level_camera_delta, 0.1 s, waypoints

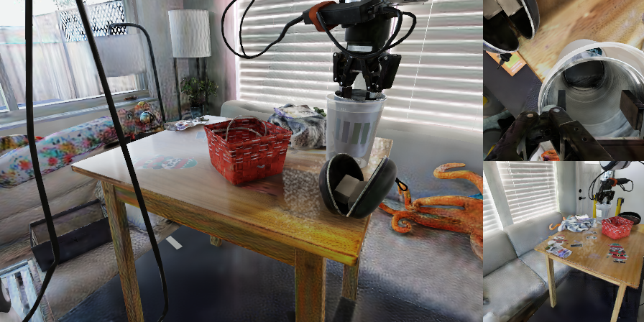R 227 123 565, 0 100 1, -41 -1 91, 59. Camera 248, -1 39 92, 100 2 0

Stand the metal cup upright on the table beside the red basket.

R498507499499500501501
